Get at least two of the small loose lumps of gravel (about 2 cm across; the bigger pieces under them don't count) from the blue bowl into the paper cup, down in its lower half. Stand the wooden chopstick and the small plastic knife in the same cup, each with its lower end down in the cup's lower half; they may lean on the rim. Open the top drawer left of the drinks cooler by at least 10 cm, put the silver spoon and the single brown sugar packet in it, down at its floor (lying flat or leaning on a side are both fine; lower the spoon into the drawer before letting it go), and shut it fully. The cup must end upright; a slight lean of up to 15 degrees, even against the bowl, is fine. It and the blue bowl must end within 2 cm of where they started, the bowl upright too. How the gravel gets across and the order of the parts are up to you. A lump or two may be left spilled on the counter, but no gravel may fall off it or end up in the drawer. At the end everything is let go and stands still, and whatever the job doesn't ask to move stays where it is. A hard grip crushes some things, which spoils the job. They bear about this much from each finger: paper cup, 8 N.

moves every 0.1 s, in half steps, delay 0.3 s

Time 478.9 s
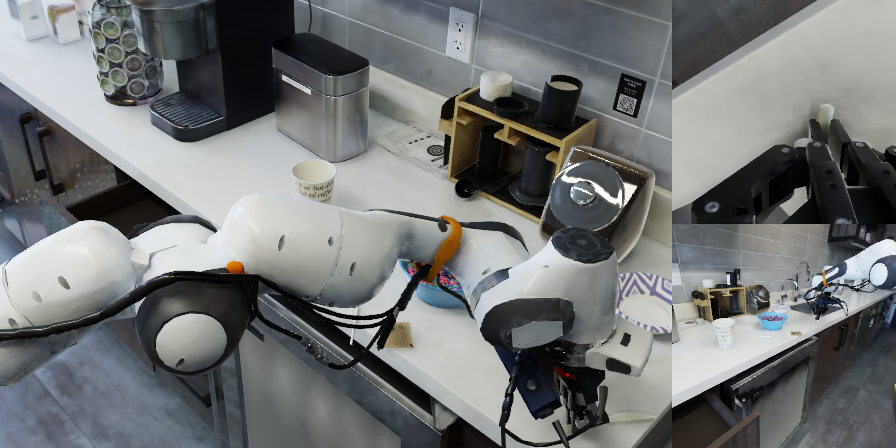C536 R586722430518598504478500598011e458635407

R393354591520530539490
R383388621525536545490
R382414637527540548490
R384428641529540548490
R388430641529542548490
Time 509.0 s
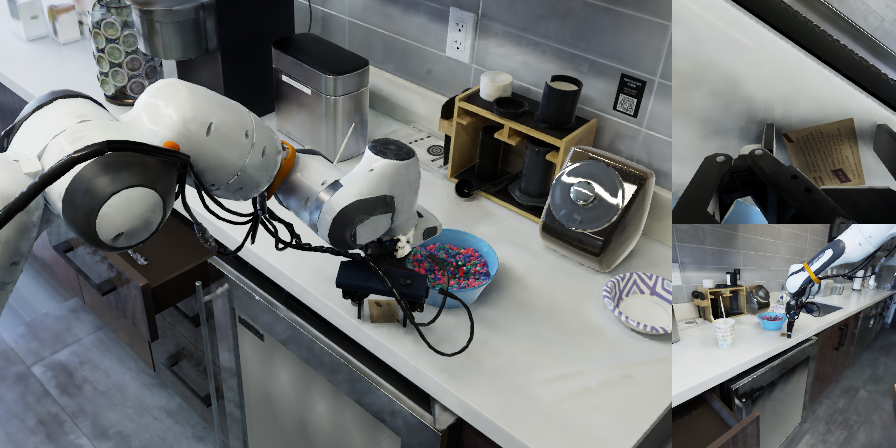C536 R519724488501600505403499524073e435604420

R504510504
R504510504
R504510504
R504510504
R504500502
R504492502
R504492502500498500460
R502492500500498500460
R502490498500498500460
R498492494498498500460
R497490488498500502460
R497490488498500502460
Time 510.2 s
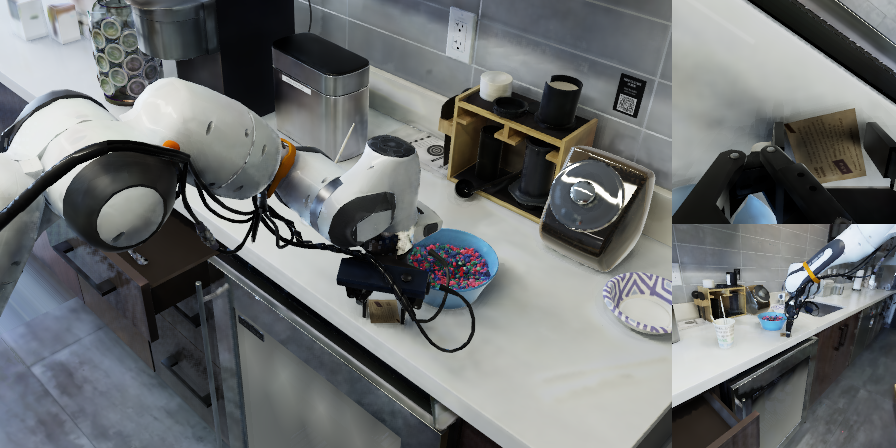C536 R519723490501600506403500524058e435604420

R497490488498500502460
R497490488
R497490488
R497490488
R497490488
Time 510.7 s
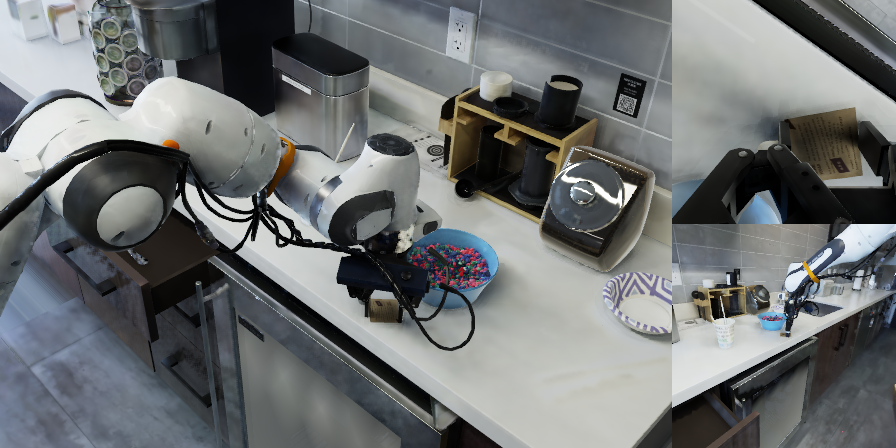C536 R519723490502600506403500524054e435604420

R497490488
R495490490
R496490494
R496490498
R496492502
R496492504
R496496504
R496498502
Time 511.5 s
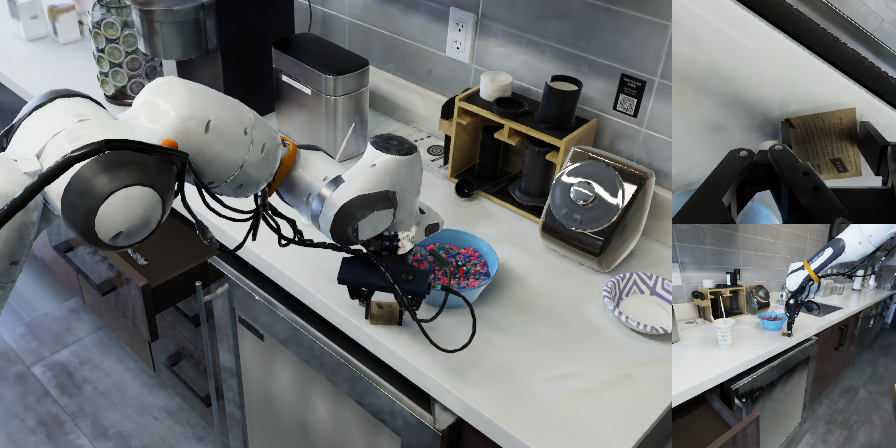C536 R519722488501600505403499524053e435604420

R496500502
R496502502
hold
hold
hold
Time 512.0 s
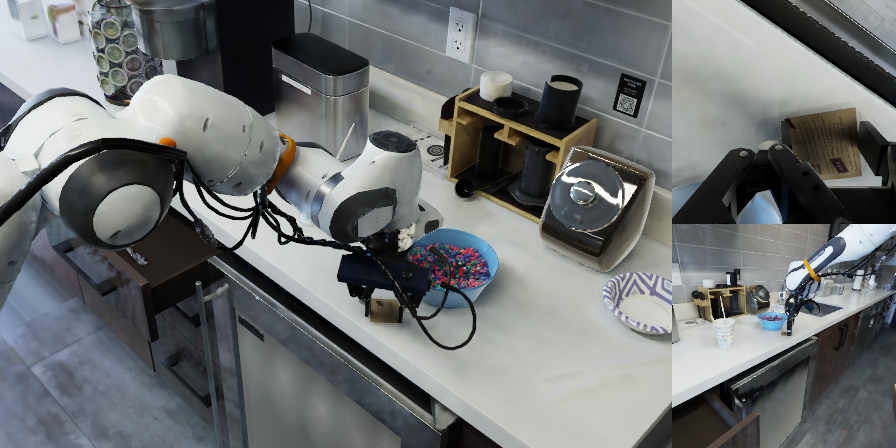C536 R519721488501600505403500524053e434603420

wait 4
R492472500
R484446501500504498490
R448434529502518498490
R411434555502534498490
R379450584502544498490
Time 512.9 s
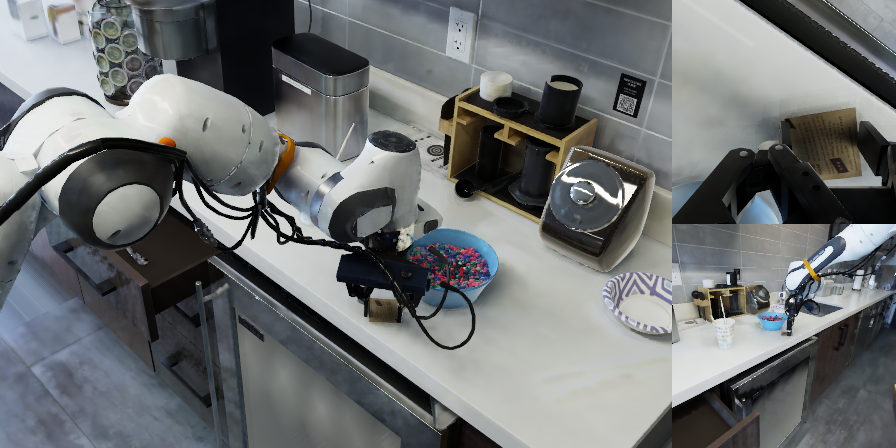C536 R519721489501600505403500524053e433602420

R362466601502546500490
R364480606502544498490
R374490606502540498490
R386498605502534496490
R392502607502530494490
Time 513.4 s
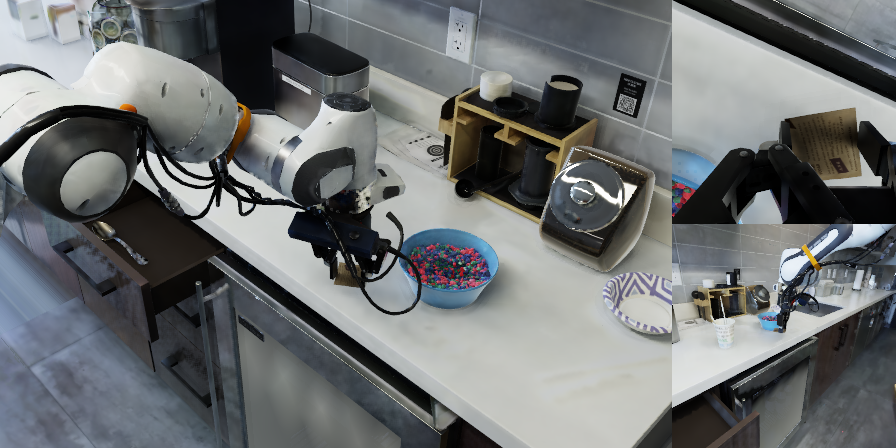C536 R504711500502600506408500539053e425596420

R397504610502528494490
R399504614502526492490
R401506620502524492490
R403508626502524494490
R404512630504524494490
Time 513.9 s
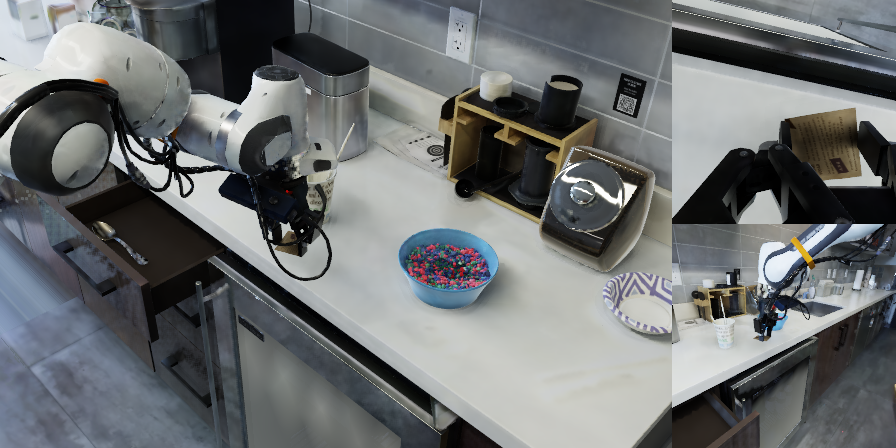C536 R476709522502600506418498557053e415594427

R402516630502522494490
R395518621500520496490
R387518613500520496490
R378520596498516496490
R369520580498514496490
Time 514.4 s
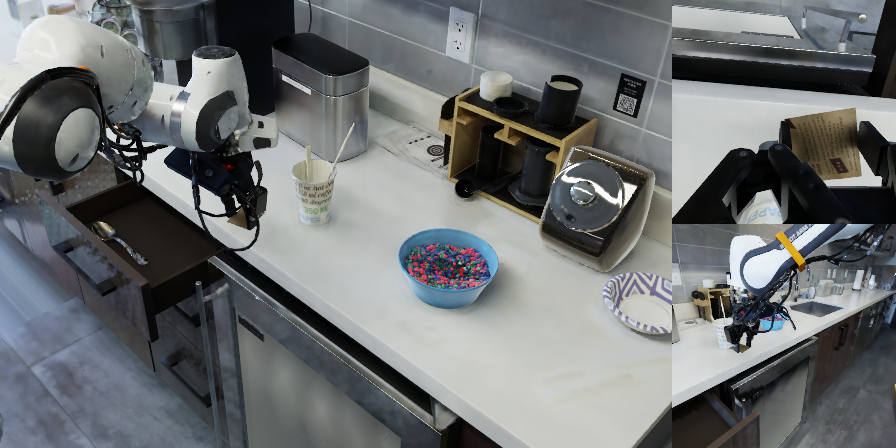C536 R452709542505600508426498567053e408596435

R362522565498510496490
R357524553498508496490
R369550546498506494490
R378578543498506494490
R422626539500506494490
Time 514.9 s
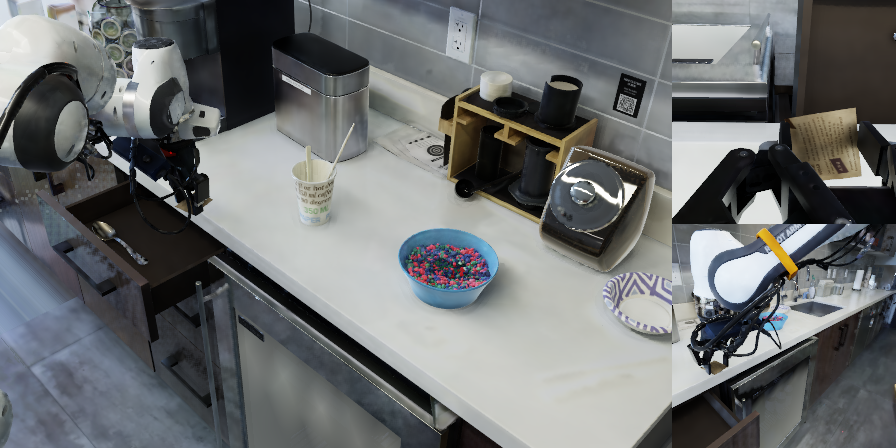C536 R424711556505600508430498571053e401600443

R459662543502504496490
R492686539502504496490
R512696535502504496490e493624583
R516672535504504494490e490616571
R510642535504504494490
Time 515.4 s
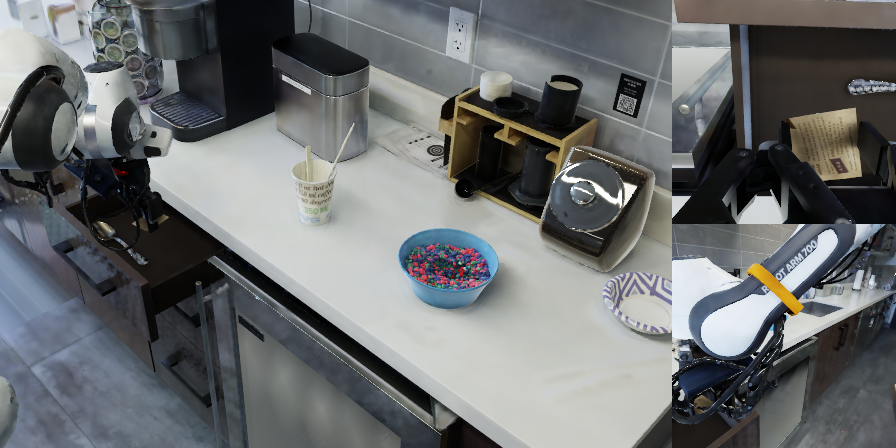C536 R403727559505600506430499572053e395607450

R502598536504504496490
R500566536506504496490
R502540534506504496490
R504528530504504496490
R504520526504504496490
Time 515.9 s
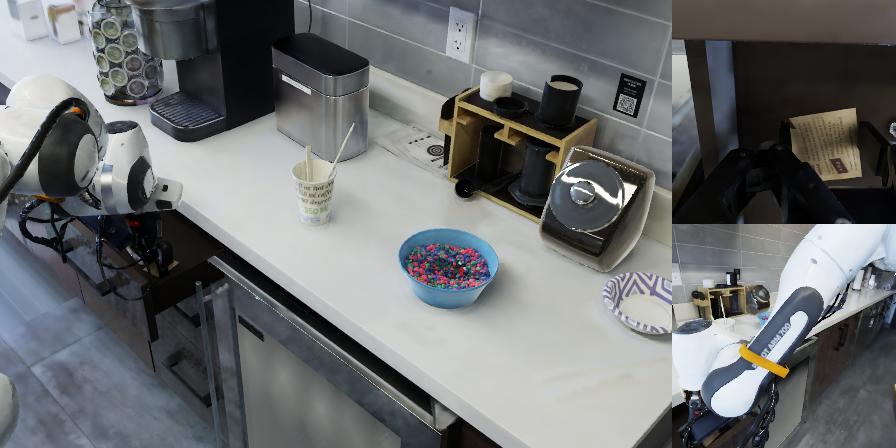C536 R404755559505600505430500572053e396622459

R503516524504504496490
R503516520504504496490
R503516520502504496490
R503516520502504496490
R501516518
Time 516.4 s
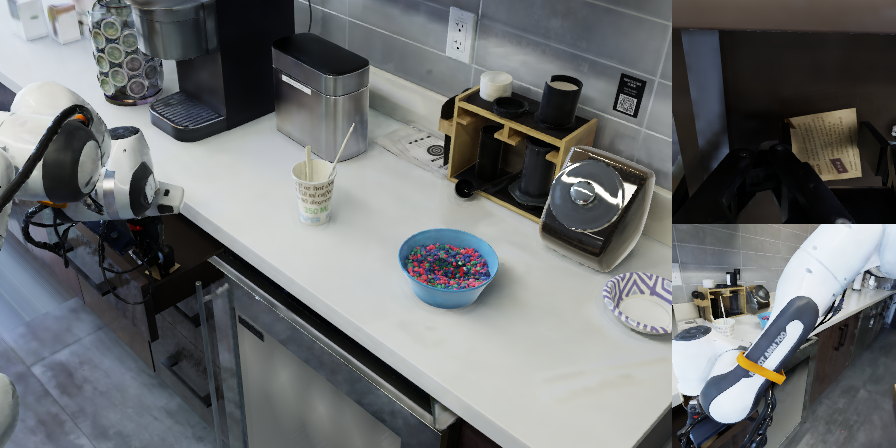C536 R404757561505600506431499572053e396625461

R499512512
R500508508
hold
R504498500
R502496498
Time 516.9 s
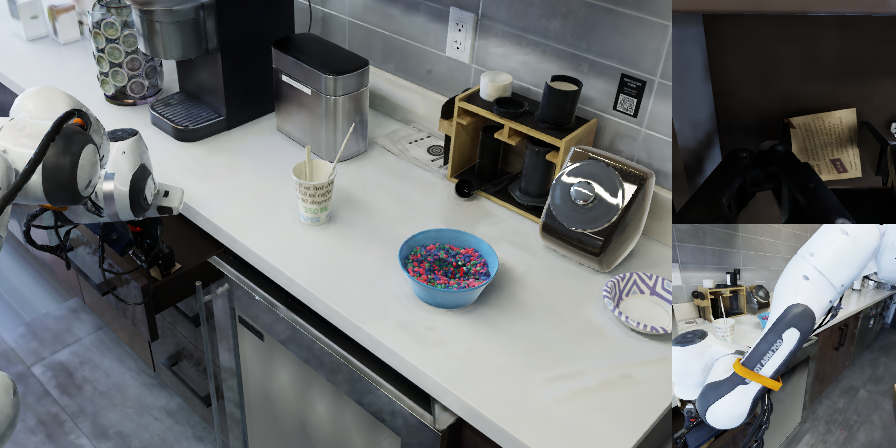C536 R404759563507600506432500573053e394627462

R500496496
R500496494
R500496494
R500496494
R500496494
R500496494
R500496494
R500496494
R500496494
R500496494
R500498494
R498498494
R498498494
R498500496
hold
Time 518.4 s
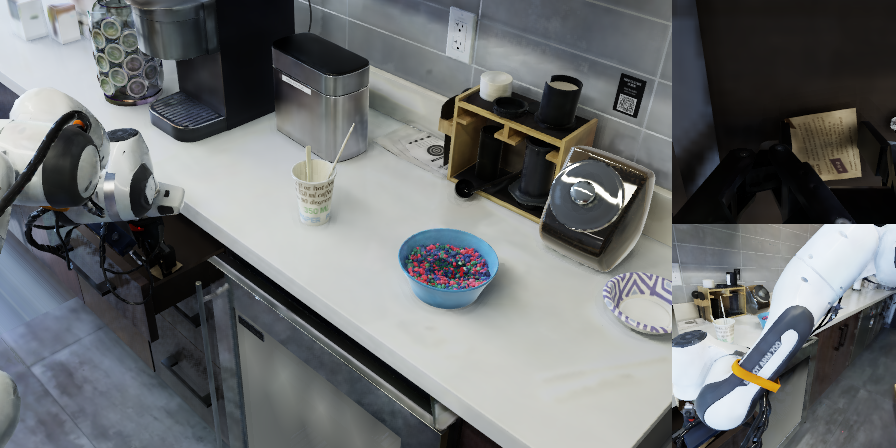C536 R405759564507600507432500573053e394628462

hold
hold
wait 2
R500500502500498498518
R500500502500498498518
R500500502500500500518
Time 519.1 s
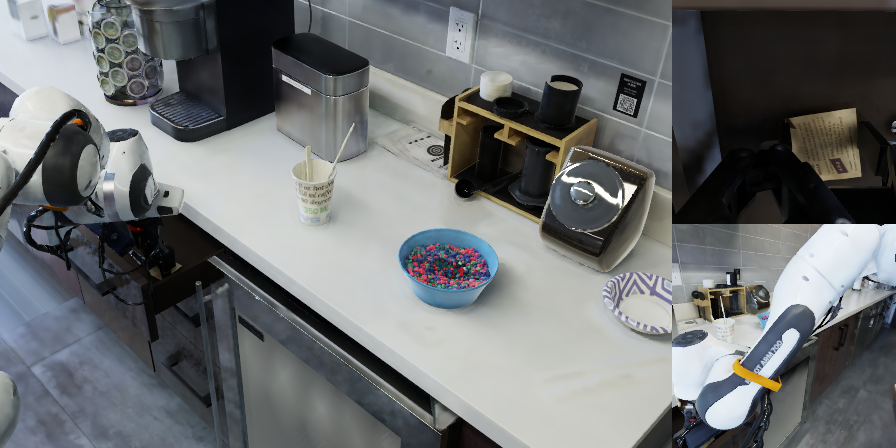C536 R405759563507600506432500573053e394627462

R500500502500500500512
R500474502
R500448502
R500398496502494498460
R499358490502490498460
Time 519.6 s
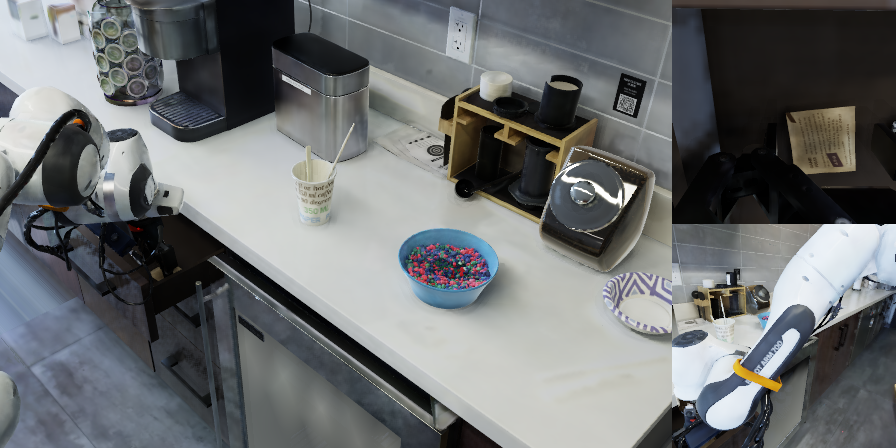C536 R405759563507600507432500573071e394626461

R496342470505464490460
R493342450507442484460
R485376425507424478460
R476406409508416473460
R464446396508414469470
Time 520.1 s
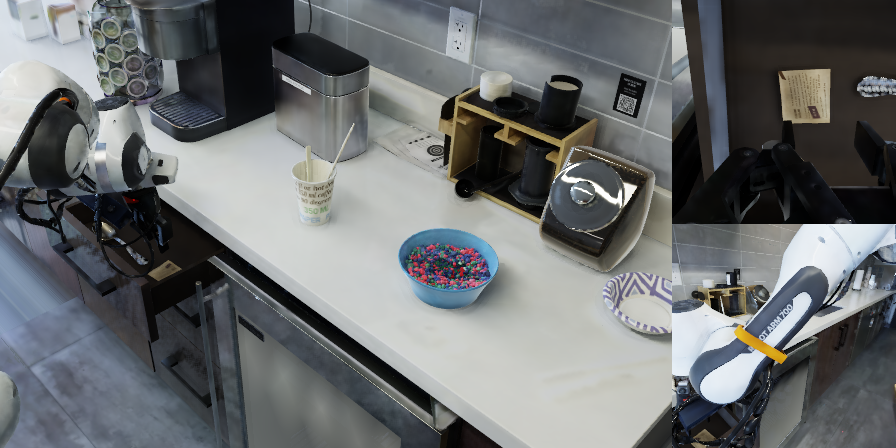C536 R405739565510599511425500566044e394615456

R455472389508412467479
R445490383508412465489
R443494383508414463500
R445494389508418465500
R448490397508424469500
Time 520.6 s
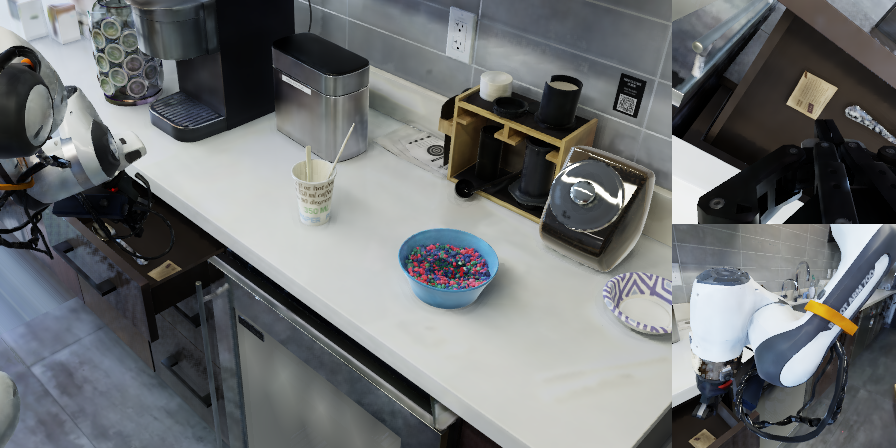C536 R400725551521595523403517519001e391597441

R455496417506434474500
R462504432507442476500
R471528456507450478500
R478550475505454478500
R490582497503460480500
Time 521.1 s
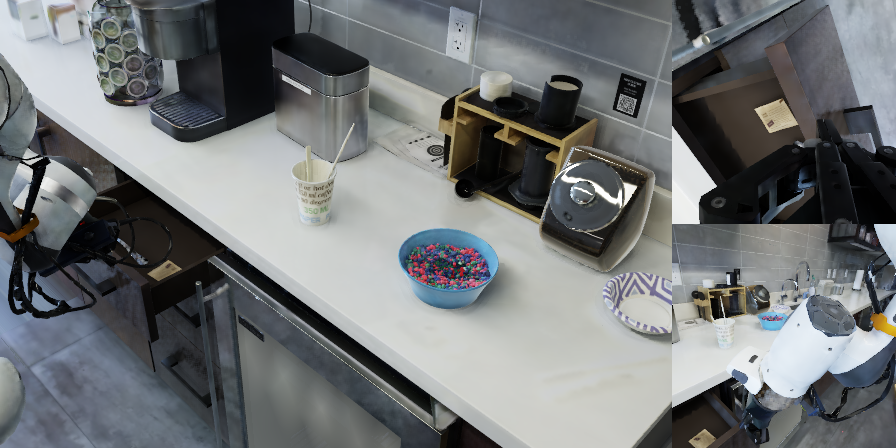C536 R391727531527588538414540469000e384589432

R497612514501462480500
R515604541501472484500
R526588565503482488500
R531558576504490494500
R535536576504496498500
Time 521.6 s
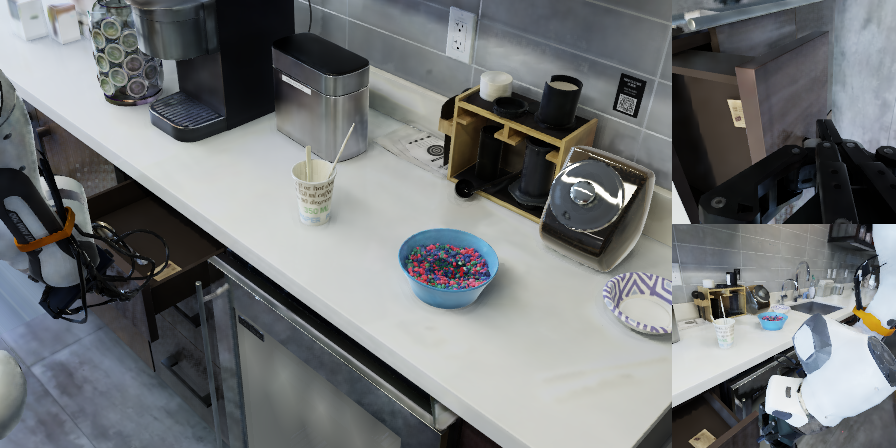C536 R389737522528583548434553446000e382591435

R547522585508498496500
R554516593513498491500
R565516606519498483500
R580516623526500474500
R593516639532502470500
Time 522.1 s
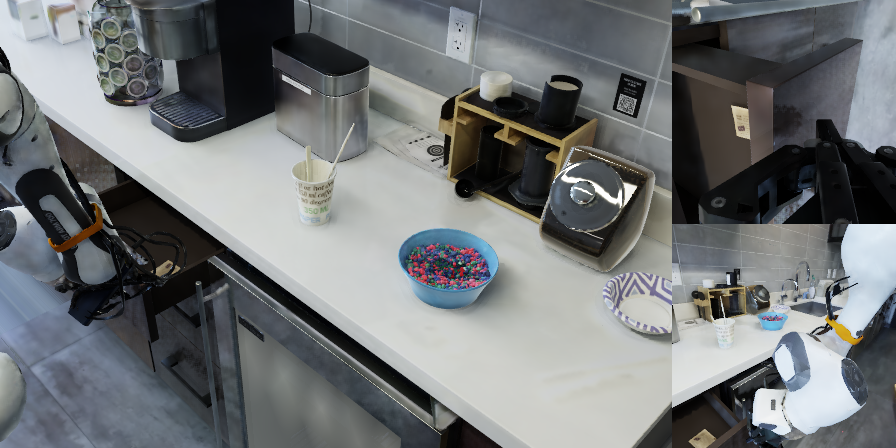C536 R396745531530581551441557444000e382599445

R597516646534502470500
R595518644532500472500
R593518639529500476500
R586518625523500483500
R577518612517500487500
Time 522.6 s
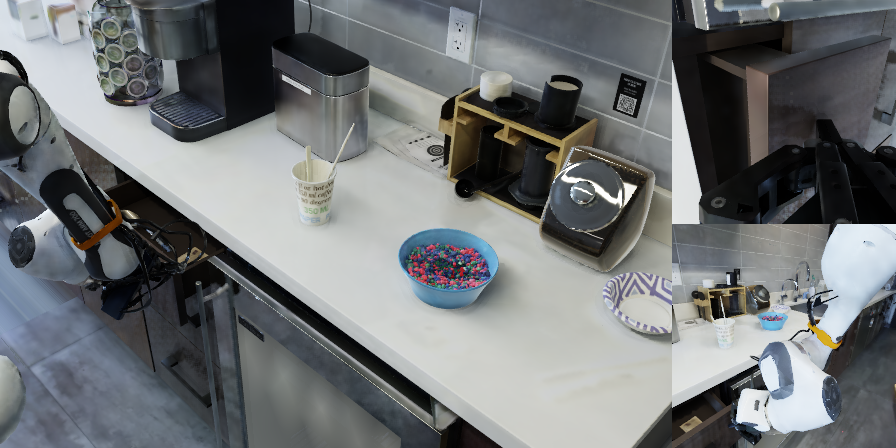C536 R410746546542567562452574453000e384606451

R564518594512500493500
R553516579506498496500
R540516566
R529516554
R521516545
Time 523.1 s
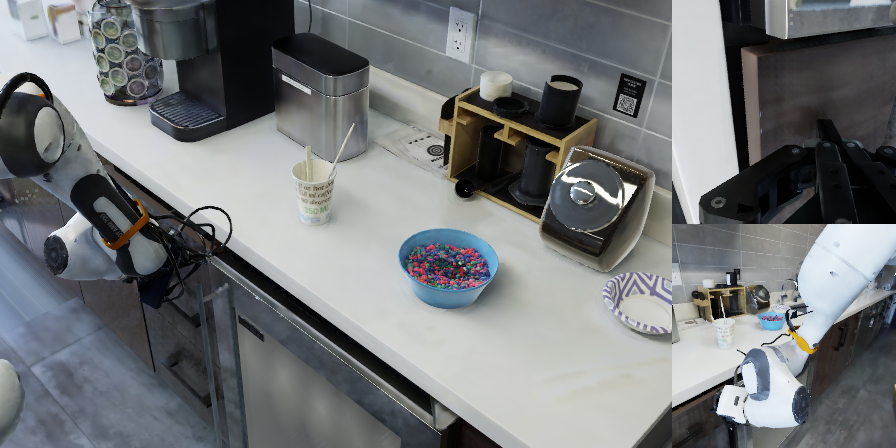C536 R424747562549555568459583462000e387616457

R516516539
R512516535
R512516531
R508516528
R508516526
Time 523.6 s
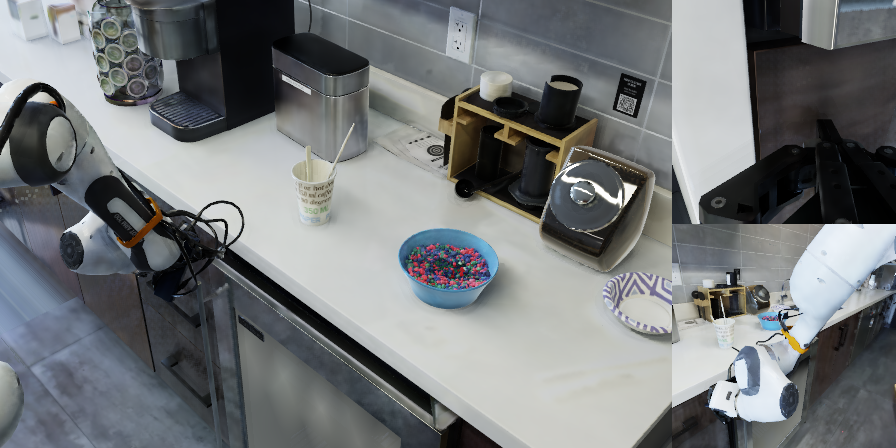C536 R429747568549553569460584464000e389620459

R505516522
R505516522
R505514520
R505514520
R505512520
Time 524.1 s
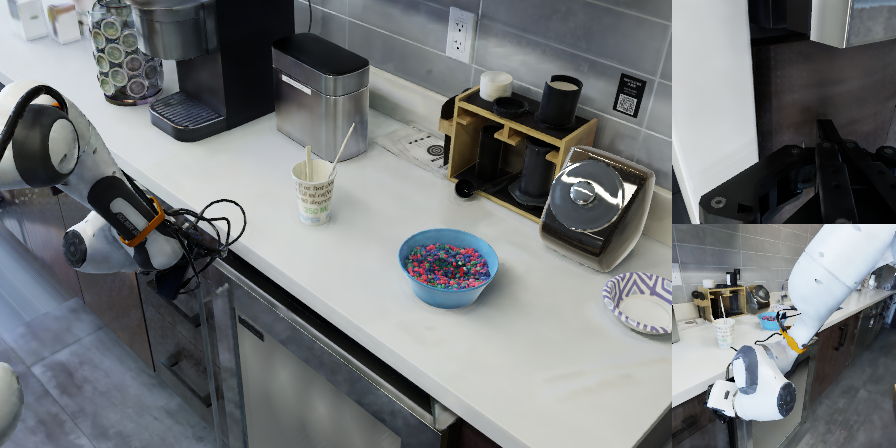C536 R430747569549553569460584464000e390621460

R505508516
R507504514
R509500513
R511496511
R511494509
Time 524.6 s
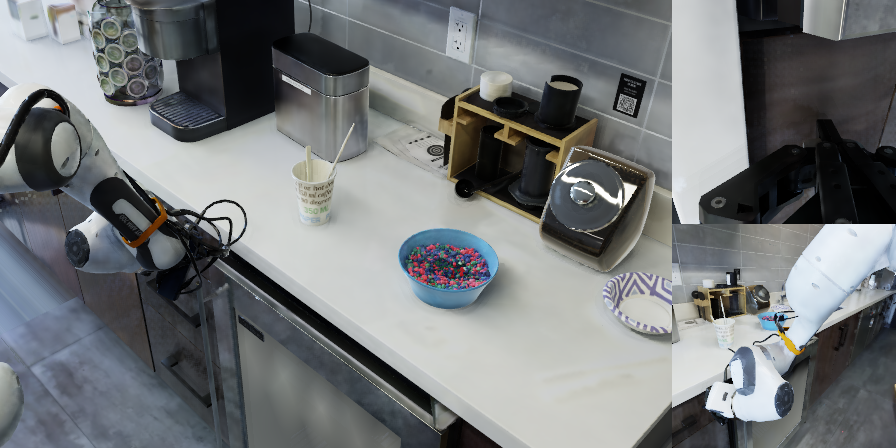C536 R429749570548555569460583462000e390623461

R513494509
R500484492
R487474477
R463450446504502498540
R439424416504502498540
R419398395502502500540
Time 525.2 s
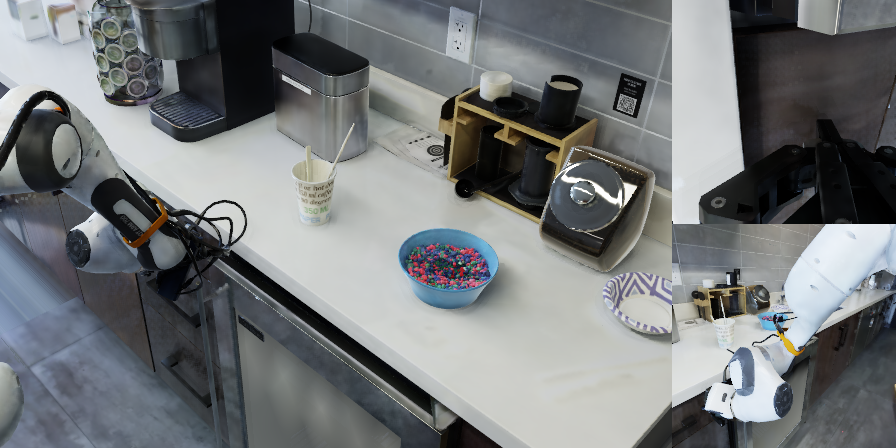C536 R429750570547555569460583461000e389622460

R413378381502502500540
R427384388504504502539
R448400395502506500531
R469434414502508500522
R484460433500508500513
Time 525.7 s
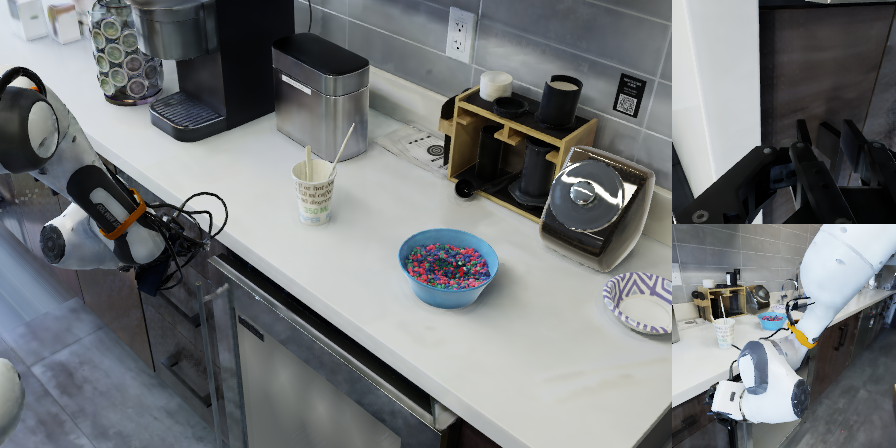C536 R419739563546554570462583460034e386612455

R493478448500508498505
R495486458500508498500
R494488464500506498500
R492488466500506498500
R490490469
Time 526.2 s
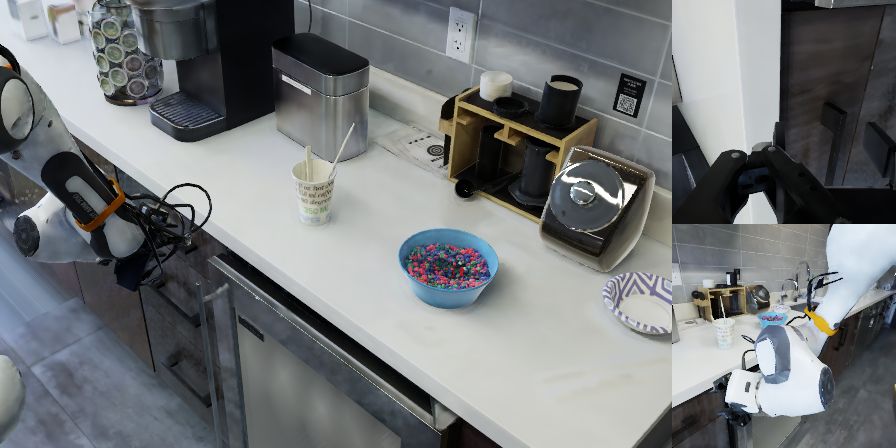C536 R415730555546554570461583461060e383601447

R492494472
R497498480
R501500490
R504502498
R502504504
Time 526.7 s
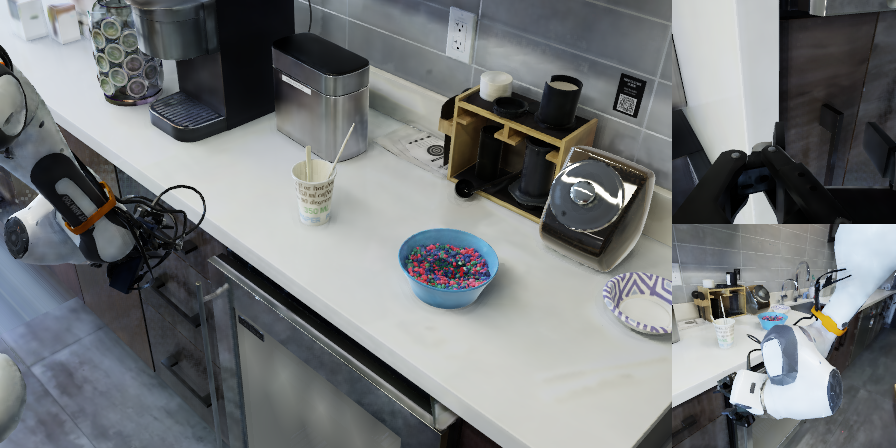C536 R414728552548554569460584462060e383599445

R500504506
R498504506
R498504506
R498504506
R498504506
R498504506
R498504506
R498504506
R498504506
R498504504
R498506502
R498504502
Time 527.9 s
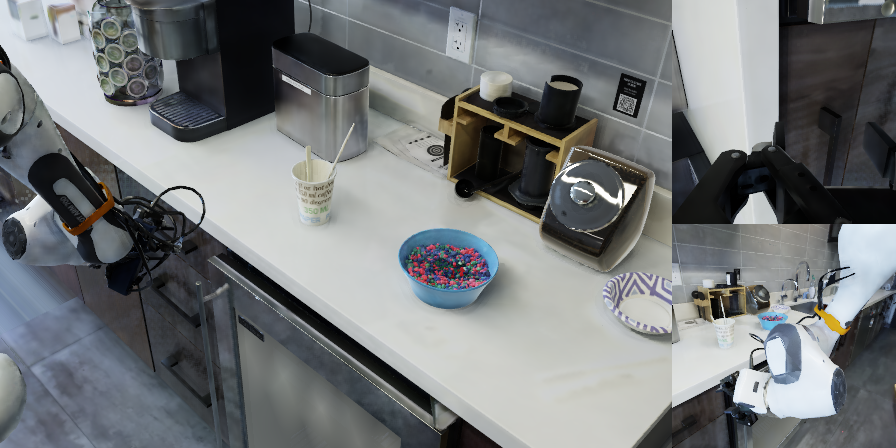C536 R414728550549554569460584462060e382598444

hold
hold
hold
hold
hold
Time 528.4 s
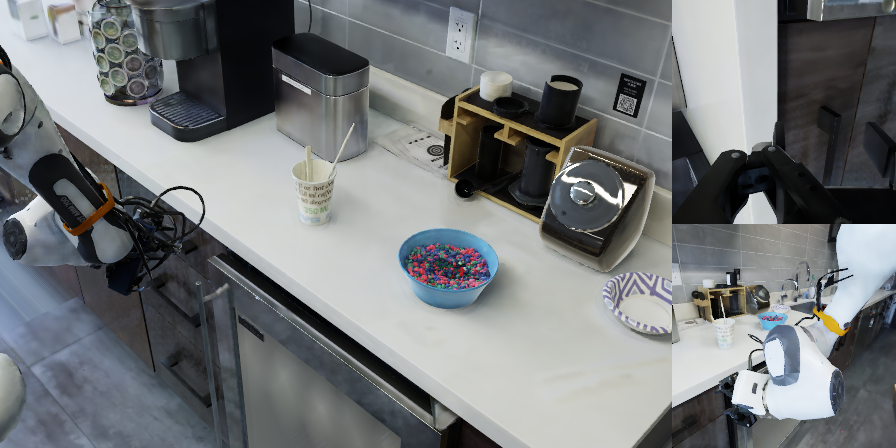C536 R414729551548554569461584462060e382599444

hold
hold
hold
hold
hold
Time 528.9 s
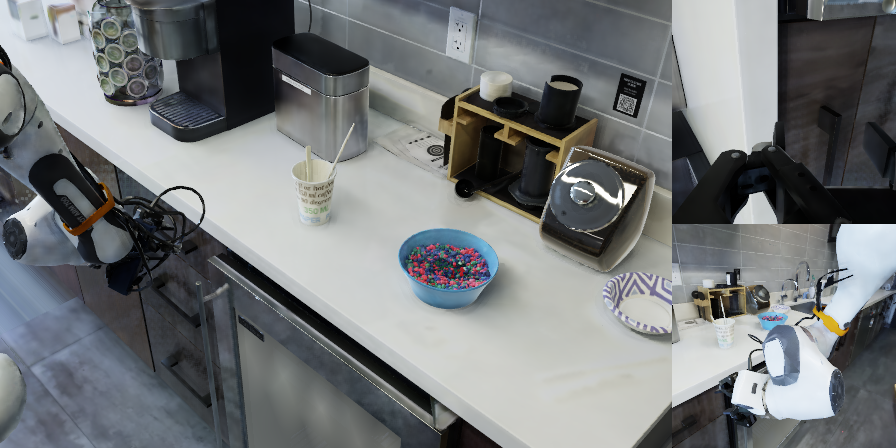C536 R414729551548554569461584462060e382599444

hold
hold
hold
hold
hold
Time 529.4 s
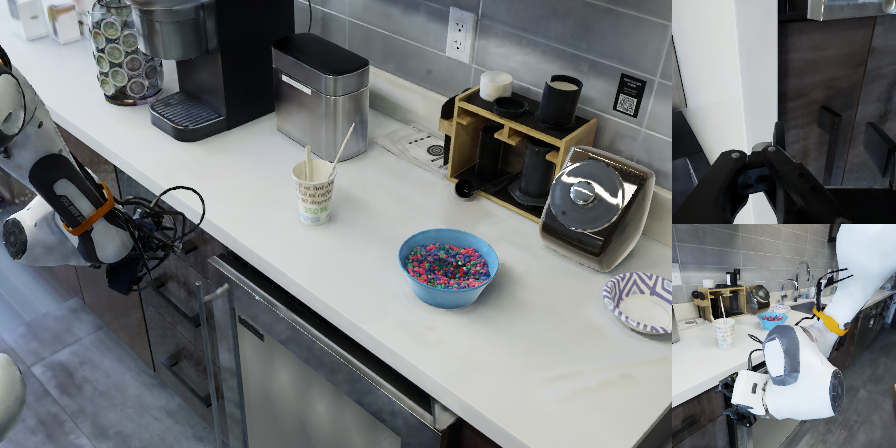C536 R414729551548554569461584462060e382599444

done
